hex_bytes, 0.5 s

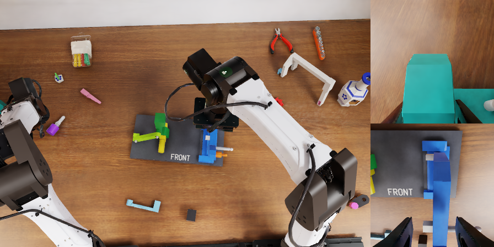R 73 731 281, -2 100 2, 100 3 -8, 39. L -517 865 285, -74 65 -18, -24 0 97, 40. Camera 906, 1 93 36, 100 -1 0

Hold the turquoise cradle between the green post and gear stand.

8028077E082A7FF800945800800800800800800FFF
